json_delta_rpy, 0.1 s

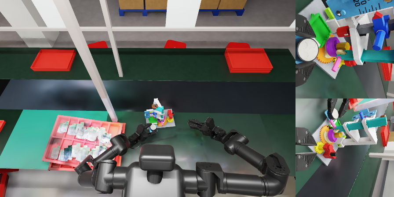R 421 -263 182, 54 65 -53, 77 -64 0, 15. L 424 9 67, 64 -58 -50, -67 -74 -1, 53. Camera -89 12 1319, 53 3 -85, 3 -100 -2

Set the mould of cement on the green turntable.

{"right": {"grip": 0.15}, "left": {"position": {"x": 0.0, "y": -1.8, "z": 0.0}, "rotation": {"roll": 0.0, "pitch": 0.0, "yaw": -0.6}, "grip": 0.11}}
